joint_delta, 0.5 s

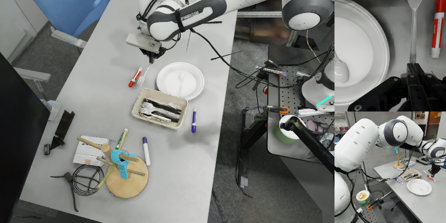R joints 11 52 -17 -74 22 124 89, 752 9 98, 3 10 -100, 98 -19 1, 6. Camera 536 660 893, 10 -45 -89, -98 -21 -1

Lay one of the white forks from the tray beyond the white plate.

R477606508576523526519494
